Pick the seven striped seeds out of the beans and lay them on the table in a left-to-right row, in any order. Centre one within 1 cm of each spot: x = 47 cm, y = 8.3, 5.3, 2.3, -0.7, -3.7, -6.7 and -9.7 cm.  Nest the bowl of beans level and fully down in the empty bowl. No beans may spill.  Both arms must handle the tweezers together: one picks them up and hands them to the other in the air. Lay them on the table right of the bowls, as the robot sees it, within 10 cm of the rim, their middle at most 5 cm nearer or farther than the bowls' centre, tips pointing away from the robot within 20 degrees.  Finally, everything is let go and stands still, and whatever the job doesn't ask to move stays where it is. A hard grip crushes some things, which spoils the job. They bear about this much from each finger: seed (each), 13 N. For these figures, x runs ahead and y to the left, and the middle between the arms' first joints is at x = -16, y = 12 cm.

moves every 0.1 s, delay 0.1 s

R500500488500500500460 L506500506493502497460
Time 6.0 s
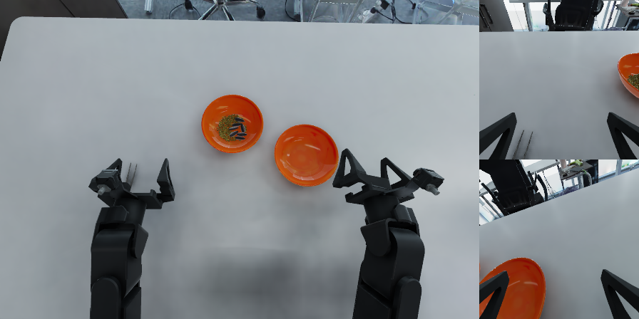C578 R566614278502533594595529488099e564616156 L448618276499538593600501501099e437614157

R499501477500500500460 L513499512486504493460
R499501468500500500460 L518489525484505490460
R499502467499500500476e508494466 L522487531481506489466
R499498469500500501492e509493469 L525490532478506488482
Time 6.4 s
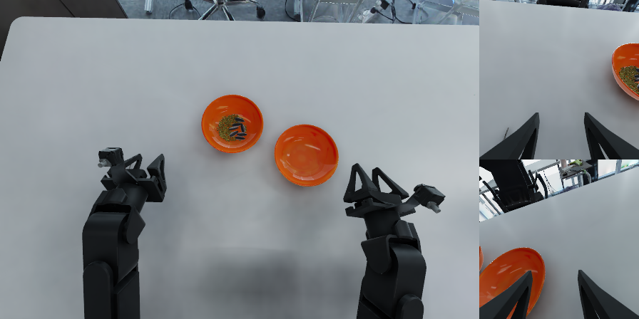C578 R567614269503533594595529487042e564615148 L453619282511563577599488496035e438614171

R498496470 L528493530477506487495
R499497481 L529495530477507486500
R499498493 L528496529476507487500
R500497500 L525498528475506488500
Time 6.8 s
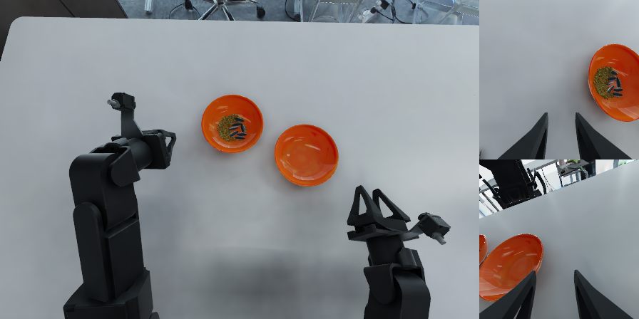C578 R566615260502534594595529487040e566613139 L463617292530582549595468496029e439608196

R500497501e510499501 L527498528476506487500e478465561
R500497501e512499501 L523503521481505490500e468466546
R498497500 L502512513487505502500
R499498500 L504518505492501499500
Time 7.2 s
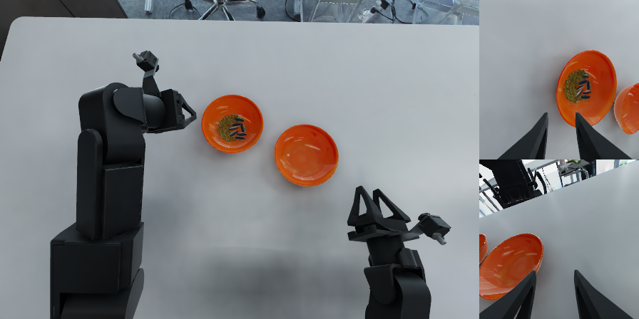C578 R566614261502533594595528488040e568612139 L472615301546585525588453500029e435598214

L511523501496501501500e492494505
L511515499e492496503
L499507498499502503500
L493499502
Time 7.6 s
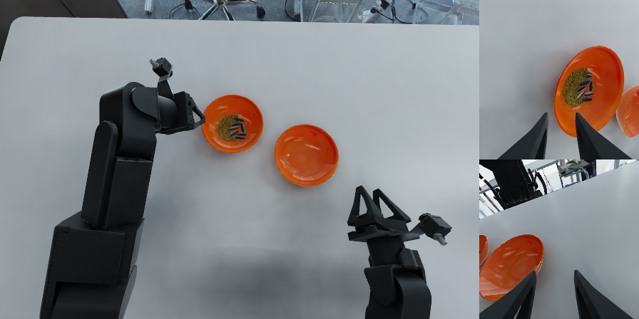C578 R566614261502533594595529488040e568612139 L476621300546586520588453500029e434596216

L495499502
L497498502
L497498502
L497499502
L497499501
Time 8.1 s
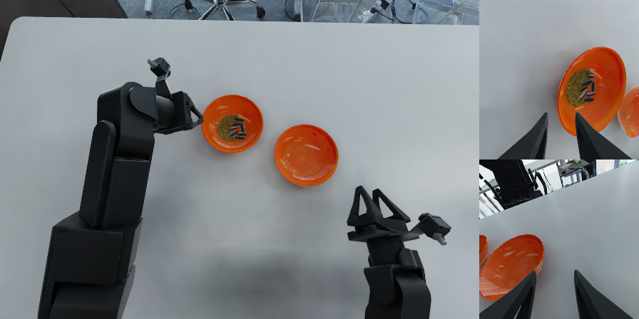C578 R566614261502533594595529488040e568612139 L475621300546586520588453501029e433596216

hold
hold
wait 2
L503507503
L506515505
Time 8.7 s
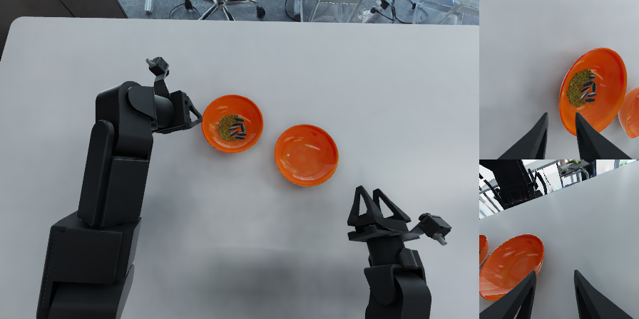C578 R566614261502533594595529488040e568612139 L475621301546586521588453501029e433596216

L509519502
L514518498e498497503
L517514497e497496503
L510514496499503503500
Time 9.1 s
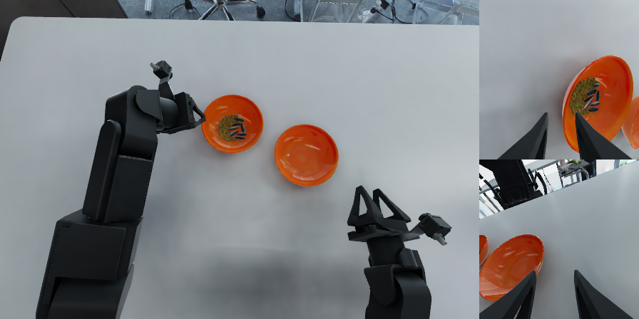C578 R566614261502533594595529488040e568612139 L479627302547586521588452501029e433596217

L501508499
L502504499
L503502499500501501470
L503501499500501501470
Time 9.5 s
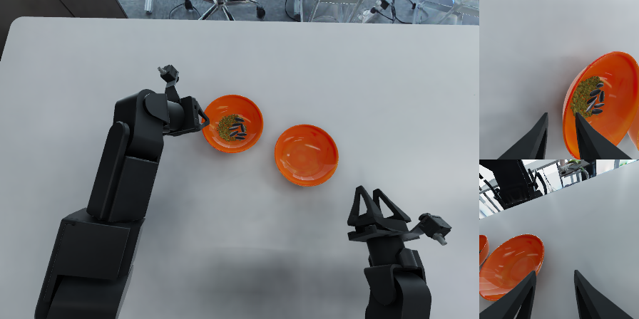C578 R566614261502533594595529488040e568612139 L478629302546586521588452502015e432595217

L503501498500502501485
L503501498
L502502498
L502502498
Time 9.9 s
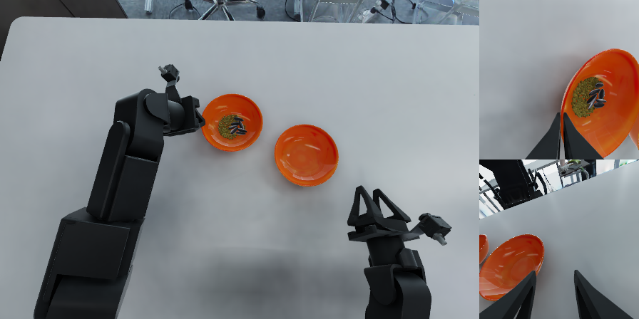C578 R566614261502533594595529488040e568612139 L478629302546586521588453501003e432595218

L502502498
L502502498
L502502499
L501501499
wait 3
L501494500
L501488500
L501474500
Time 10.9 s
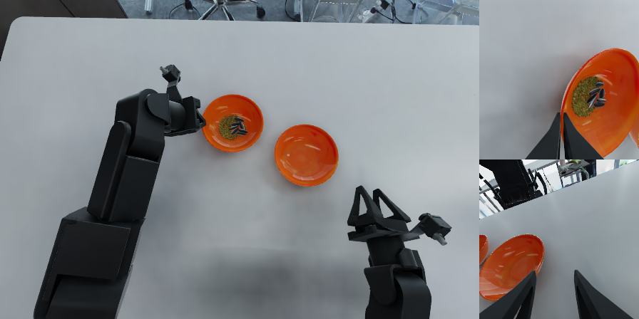C578 R566614261502533594595529488040e568612139 L479629301546587519588453501003e431594218

L500460503503500500498e486488509
L505449507507501500498e484483513
L505445508508503502498
L528459501506509499498
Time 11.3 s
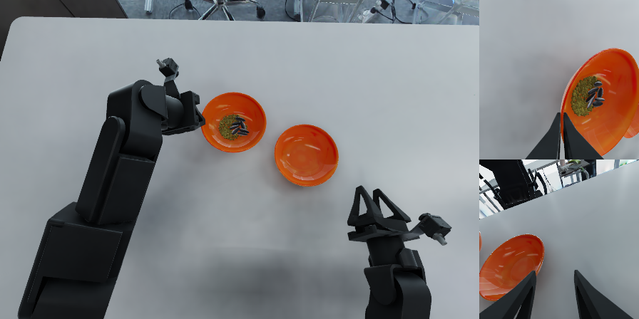C578 R566614261502533594595529488040e568612139 L480617300545588518589454501002e430591221

L547475495505516498498
L558488489502518498498e512486520
L563490489501518498498e514482523
L552490493503517502498
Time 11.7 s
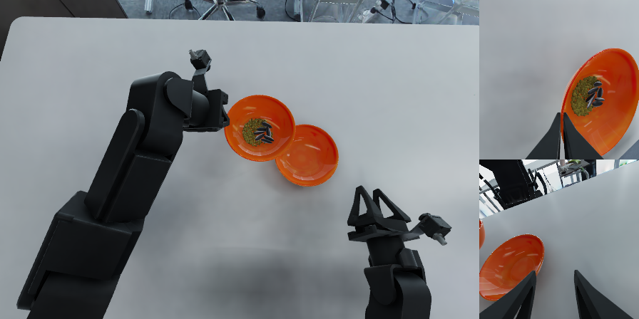C578 R566614261502533594595529488040e568612139 L499613294548587508586454478002e433587226

L553490493502515499498
L557493489501517498498
L556493489501517498498e524479523
L536500496501510499498e513479519
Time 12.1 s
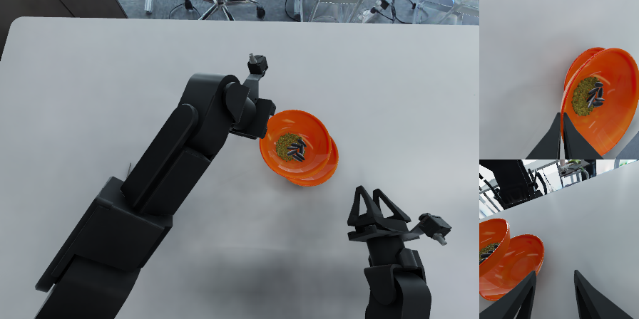C578 R566614261502533594595529488040e568612139 L520613289552585496578451460002e441583232

L514507504503504502498
L506506504
L506501500
L508495499
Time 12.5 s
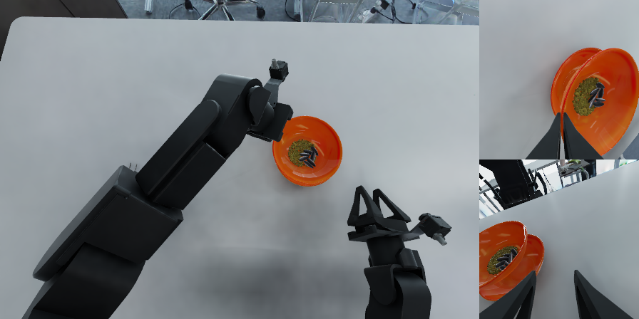C578 R566614261502533594595529488040e568612139 L522616290549587497578455457002e443579236

L508494499
L508494499
L508494499
L506495499
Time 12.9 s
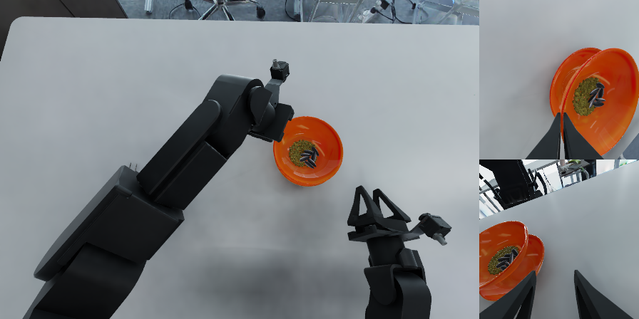C578 R566614261502533594595529488040e568612139 L523615290549587497578455456002e444580236

L503496500
L502497500
L501497500
L501498500
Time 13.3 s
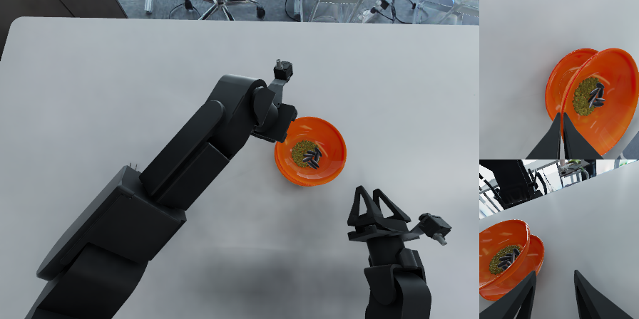C578 R566614261502533594595529488040e568612139 L524615290549587497577454456002e444580236

hold
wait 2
L501505501
L501510501
L501515501
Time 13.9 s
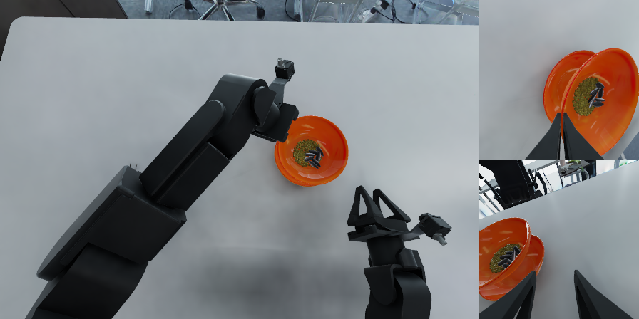C578 R566614261502533594595529488040e568612139 L525614290551586498576454454002e445580236

L499520500497499500498e498495503
L498522499497499500498e497494504
L492524501499501505498
L489519507499499503498
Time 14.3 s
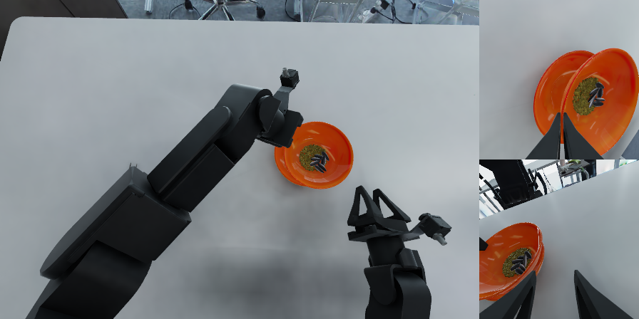C578 R566614261502533594595529488040e568612139 L528621289553585495574451455002e446579236

L491517507
L492512504
L495507501
L496505501
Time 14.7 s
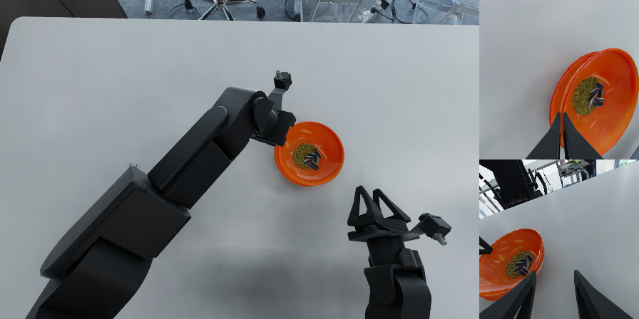C578 R566614261502533594595529488040e568612139 L526624290553585496576451456002e446579236

L496504500
L497504500
L496504500
L497504500
L497502501
L497501502
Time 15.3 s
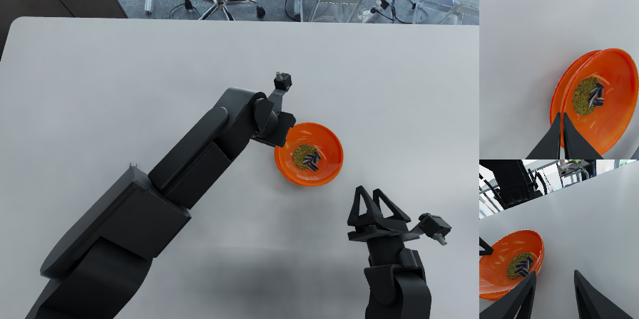C578 R566614261502533594595529488040e568612139 L526625290552585495576452456002e446579236

L498500502
L499500501
L499499501
L499498501
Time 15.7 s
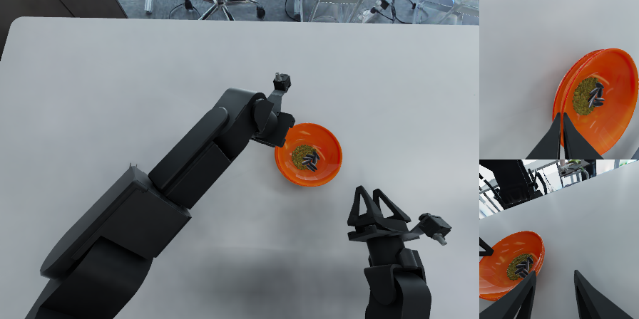C578 R566614261502533594595529488040e568612139 L526625290552585495576452456002e446579236

L499499501
L499499501
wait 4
L498498501500500500520
L498496501500500500520
L495489504501500500515
L492484504
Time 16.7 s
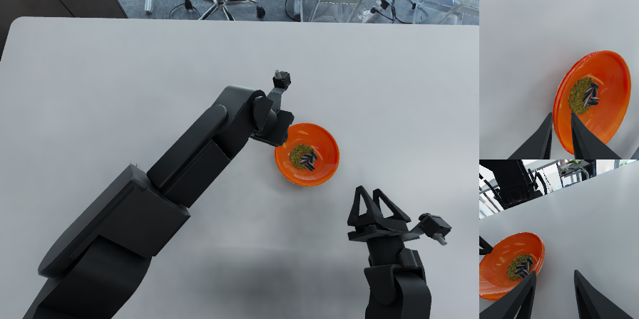C578 R566614261502533594595529488040e568612139 L525623291552586495576452456021e444578237

L482483502502498501524
L474484498504497501523e469494498
L459491487508495502512e451503485
L445501478512494506500
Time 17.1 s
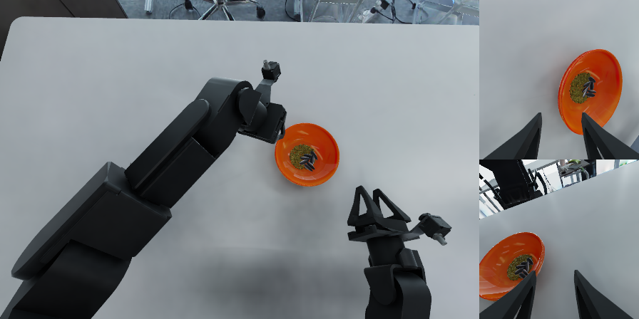C578 R566614261502533594595529488040e568612139 L514616292549587504580457458043e433577234

L445506466512495504500
L448511459510495504500
L448506462511494503500
L447502466512494503500
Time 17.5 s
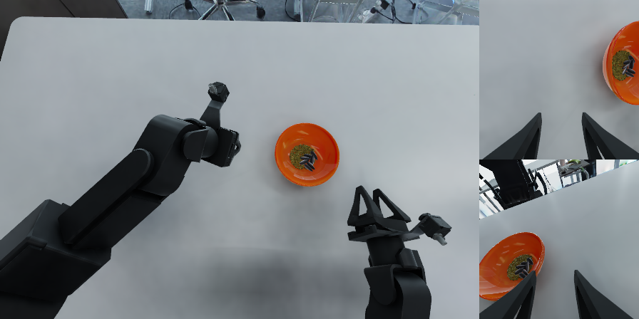C578 R566614261502533594595529488040e568612139 L490618282541588525587471461043e411580221

L444502467511493504500
L443503467511493504500
L444503467511493504500
L443504467511492505500
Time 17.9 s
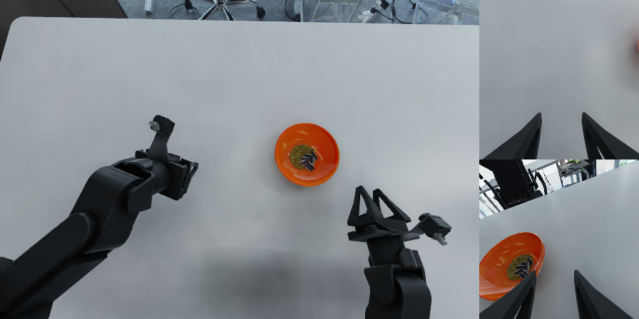C578 R566614261502533594595529488040e568612139 L466618272531584545593484467043e393578202

L443504467510492504500
L443504467510492504500e468484441
L441505469510492505500e472480443
L444506468509492505500
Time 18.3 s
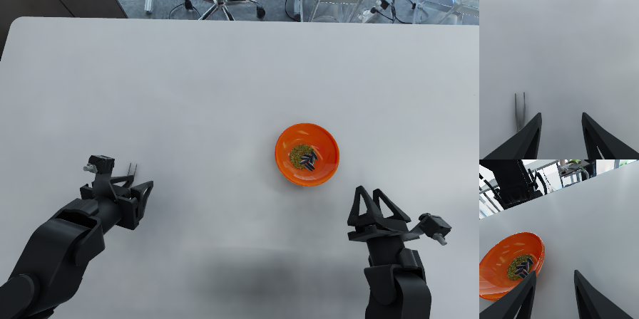C578 R566614261502533594595529488040e568612139 L443619262520575564597495476043e380571182

L457512475506494504500
L470519481503496503500
L486527490
L491535492498498501500
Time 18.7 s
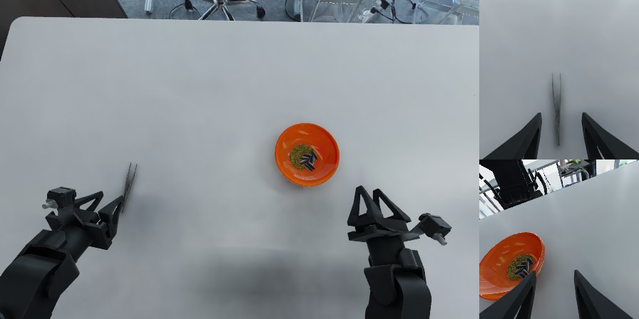C578 R566614261502533594595529488040e568612139 L431622257514569571598500481043e374565171

L495525495
L500518492497499500500
L502511492
L502510493
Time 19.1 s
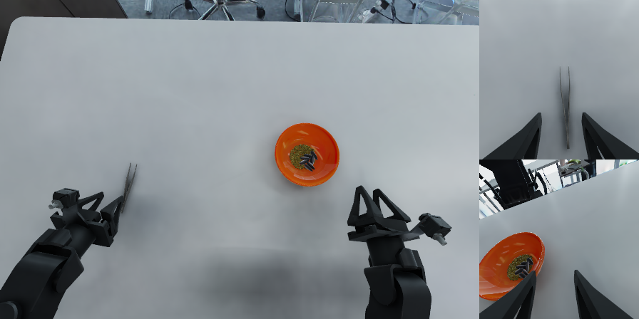C578 R566614261502533594595529488040e568612139 L429626257512569571598501482043e375567170

L502510493
L502510493
L502509493
L502505496
L501502499
